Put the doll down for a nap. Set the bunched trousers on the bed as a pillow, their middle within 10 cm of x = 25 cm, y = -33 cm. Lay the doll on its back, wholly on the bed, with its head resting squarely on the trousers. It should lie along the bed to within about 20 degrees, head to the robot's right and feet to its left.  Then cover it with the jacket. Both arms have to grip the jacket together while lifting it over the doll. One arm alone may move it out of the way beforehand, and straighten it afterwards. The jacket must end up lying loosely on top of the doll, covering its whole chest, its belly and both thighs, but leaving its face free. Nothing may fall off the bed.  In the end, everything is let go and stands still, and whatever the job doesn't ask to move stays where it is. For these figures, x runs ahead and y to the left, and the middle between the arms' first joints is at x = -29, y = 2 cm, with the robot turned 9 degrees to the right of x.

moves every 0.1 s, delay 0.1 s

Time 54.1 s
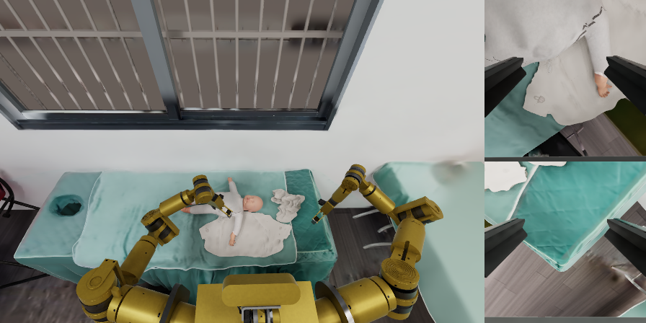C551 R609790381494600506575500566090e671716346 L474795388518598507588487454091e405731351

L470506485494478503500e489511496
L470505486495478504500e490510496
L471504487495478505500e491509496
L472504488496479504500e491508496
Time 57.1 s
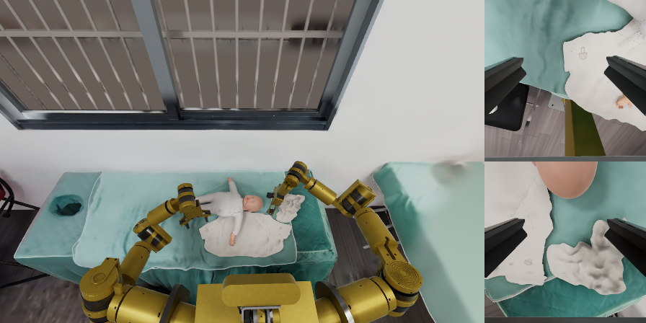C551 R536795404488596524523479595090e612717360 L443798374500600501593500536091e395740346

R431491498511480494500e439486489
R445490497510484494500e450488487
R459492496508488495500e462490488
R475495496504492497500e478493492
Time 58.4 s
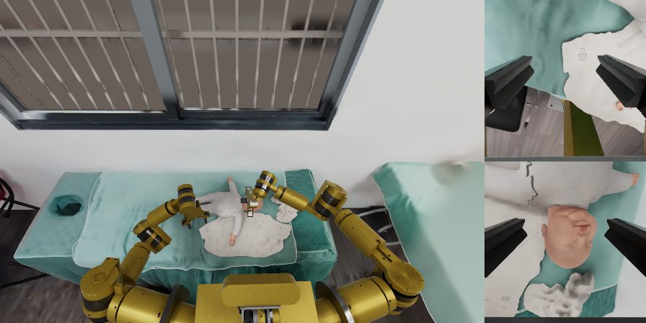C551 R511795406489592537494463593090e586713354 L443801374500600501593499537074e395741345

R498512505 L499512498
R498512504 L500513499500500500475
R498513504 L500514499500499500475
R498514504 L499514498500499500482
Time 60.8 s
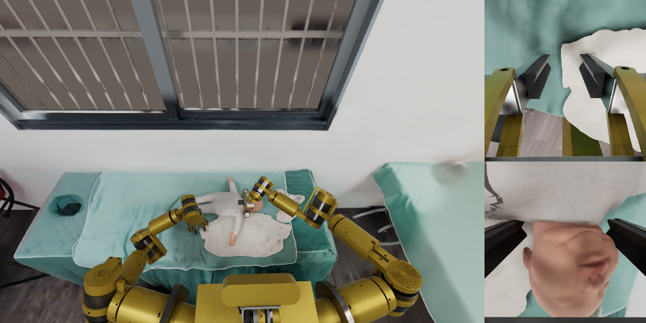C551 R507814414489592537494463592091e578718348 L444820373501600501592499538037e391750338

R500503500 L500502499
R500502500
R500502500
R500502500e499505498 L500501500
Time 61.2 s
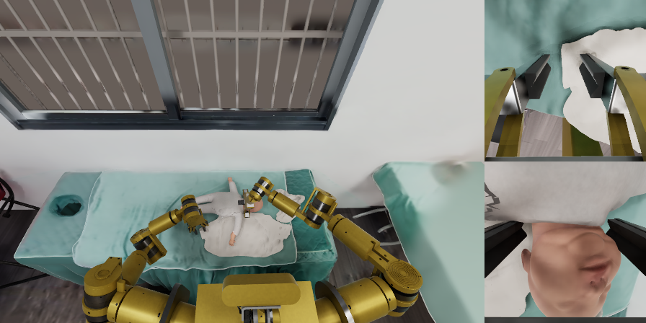C551 R507815414489592537494463592091e577718348 L443820373501600501592499538037e391750338

R500503501 L500502500
R499504499
R499503500 L500502500
R500502501 L500502500
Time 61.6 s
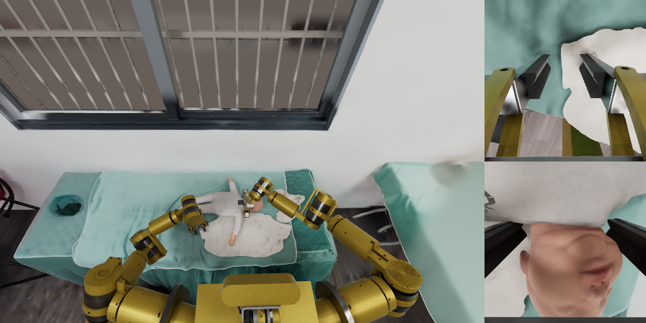C551 R507816415489592537494462592091e577719347 L444821373501600501592499538037e391750338

R500502500
R500502500 L500501500
R500501500500500500460 L500501500500500500464
R500501500500500500460 L500501500500500501464
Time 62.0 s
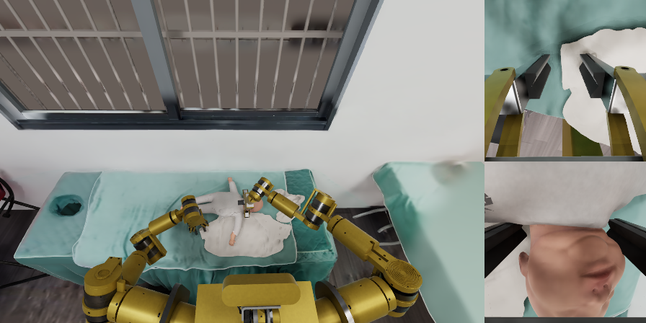C551 R507816415489592537494462592085e576719347 L444821373501600501592499538017e391750338

R500501499500500500460 L500501500500500501476
R500501499500500500460 L500500500500500500493
R500501500500500500460 L500500500500500500493
L500500500500500500493
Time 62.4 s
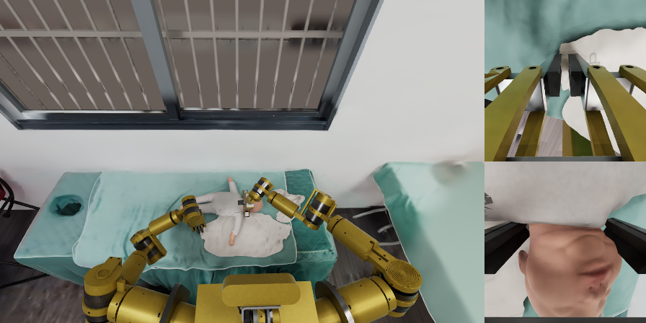C551 R507816415489592537494462592084e577719347 L443821373500600501592499538009e391750338

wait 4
R501494500 L500499500
R503488500 L500498500
R503486500 L500497500
R503487501 L500497500
R502486502 L501497500
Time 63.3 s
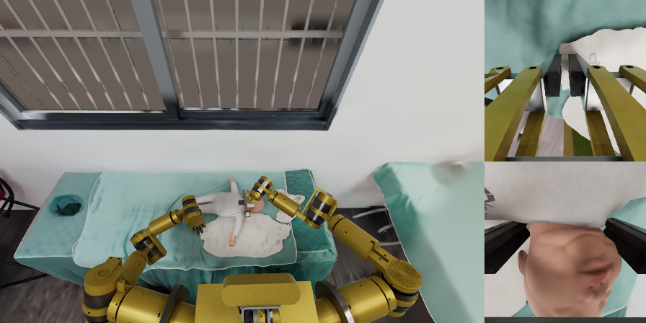C551 R508813413490593536493463593084e578718348 L443821373500600501592500538009e391750338

R502485502 L500497500
R503485502 L500497500
R502489502 L500498501
R504490502 L496499502
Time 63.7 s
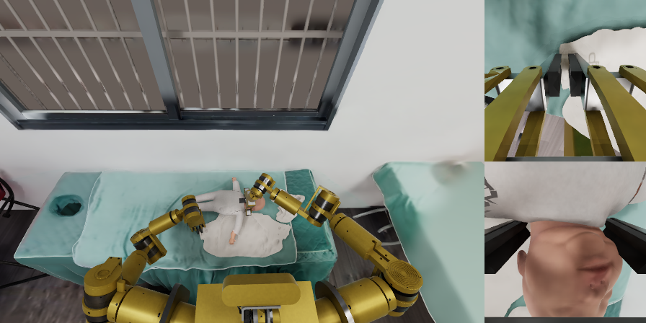C551 R510808414490593536493463593084e581717350 L443820373499600501593500538009e391750338

R507488501 L491499502
R509487502500500499490 L488500502
R508487503 L487500502
R506488502 L489500501
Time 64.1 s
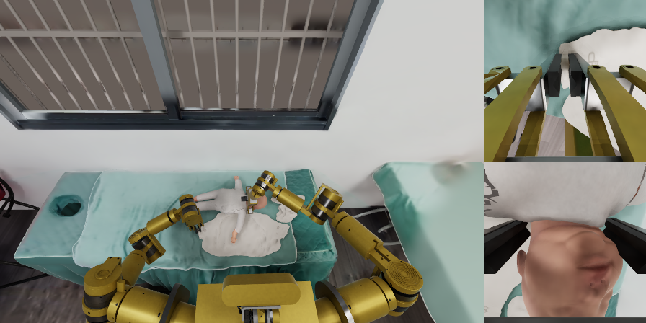C551 R513803414491593536492464593084e584716352 L439820374500600501592500538009e388750338

R508490503501500499490 L489500502
R511491503 L487500502
R511490503 L486500502
R512490503500500499490 L486500502
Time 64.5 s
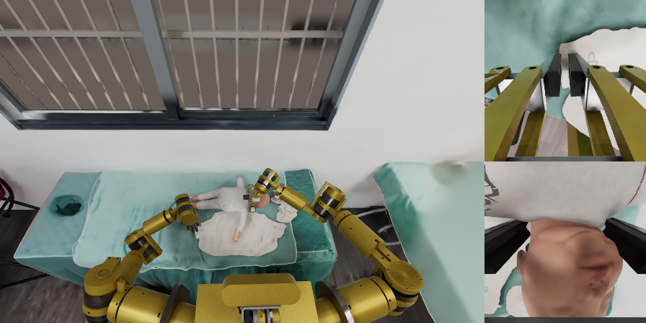C551 R516799414492593536492463593084e587715354 L434820374500600501593500538009e384750337

R512491503 L486500502
R511490503501500499490 L486500502
R512490503 L486500502
R508493503500500499490 L490500501
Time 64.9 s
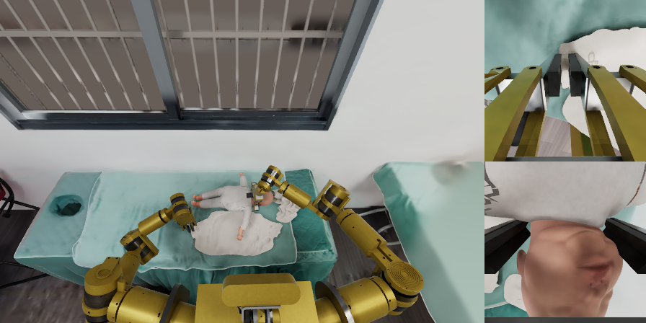C551 R521796415493593536490463592084e590714356 L428820375499600501593500538009e380750336

R510497503 L490500501
R512498503500500499490 L488500502
R514499503501500498490 L486500502
R515500503 L486500502
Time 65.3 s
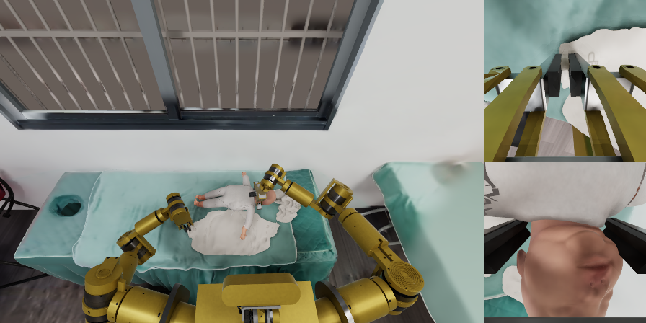C551 R526795416495593536489463592084e593713357 L424820375499600501593500538009e377749335

R514499503500500498490 L487500502
R515499504 L487500502
R514499504500501499490 L486499502
R511500503 L489499502
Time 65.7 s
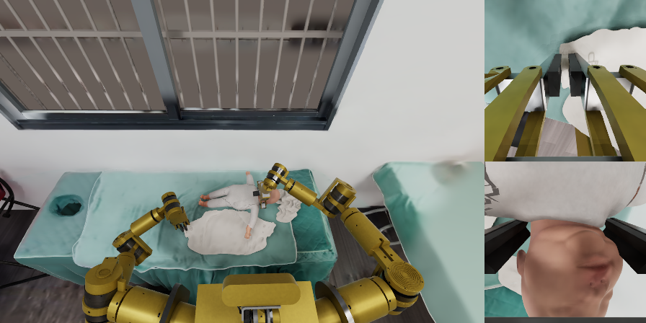C551 R532795418498593537489463592084e597713358 L419819376499600501593500538009e373749334

R511500503501500498490 L489500502
R513500503 L488500502
R514500503500500498490 L486500502
R515500504 L486500502
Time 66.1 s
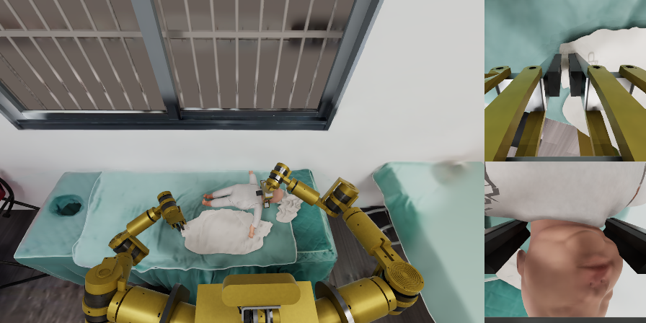C551 R537795419500593537487463592084e600714359 L414819377499600501593500538009e370748333

R514500503500500499490 L486500502
R515500504501500498490 L486500502
R516500504 L487500502
R512500502 L489500501
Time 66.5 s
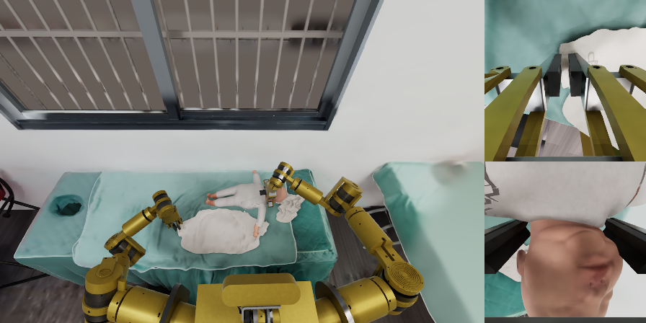C551 R543795420502593538486463592084e603714360 L409819377499600501593500538009e366748331

R512500503500501499490 L489500501499500500493
R513500503500501498490 L488500501
R514500503 L487499502
R515500503500500498490 L486499503
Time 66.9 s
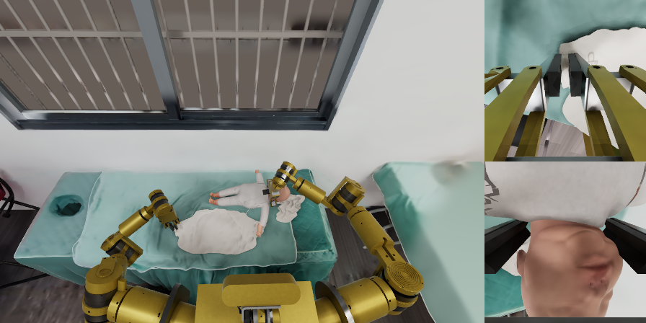C551 R547795421503593538486463592084e607714361 L404819377500600500593500537009e363747330

R516500504 L486500503
R514500503500500498490 L486500502
R515501503 L486500502
R511500503501500499490 L489500501
